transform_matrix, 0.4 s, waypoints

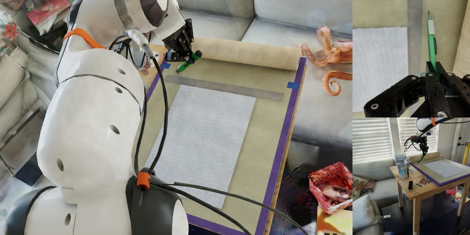R 718 2 103, 7 -20 -98, 96 -24 11, 8. Camera 151 -179 724, 51 26 -82, 13 -97 -22
matrix: 0.259 0.964 0.067 0.718 0.950 -0.241 -0.196 0.002 -0.173 0.115 -0.978 0.103; gripper: 0.008

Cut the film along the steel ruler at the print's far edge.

matrix: 0.247 0.968 0.049 0.715 0.954 -0.234 -0.185 0.001 -0.168 0.092 -0.981 0.102; gripper: 0.000
